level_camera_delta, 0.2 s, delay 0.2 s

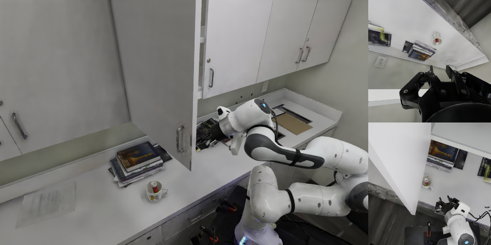R 62 612 729, -62 74 27, -43 -3 -90, 43. Camera 1056, 0 56 83, 100 0 0

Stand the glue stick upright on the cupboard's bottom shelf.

R461537533503478502501
